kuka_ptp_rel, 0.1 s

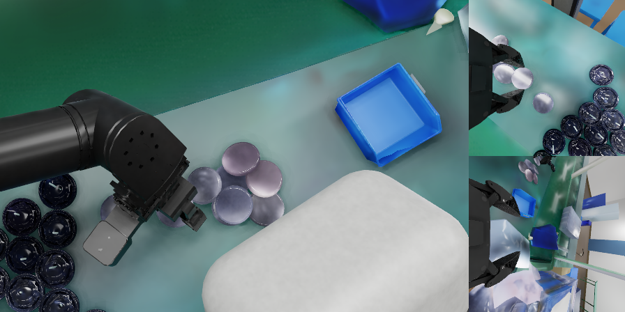R joints 33 -7 -61 -139 -1 42 78, 259 -455 216, 75 28 -60, 37 -93 1, 92. L joints -93 29 -126 -108 -56 -48 -34, 259 113 25, -11 0 -99, 82 57 -9, 58. Camera 143 50 1091, 15 -5 -99, -32 -95 0

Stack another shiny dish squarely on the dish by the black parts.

L: PTP_REL {A1 -0.50, A2 0.20, A3 0.13, A4 -0.38, A5 0.50, A6 -0.25, A7 -0.19}
L: GRIP(47.7)
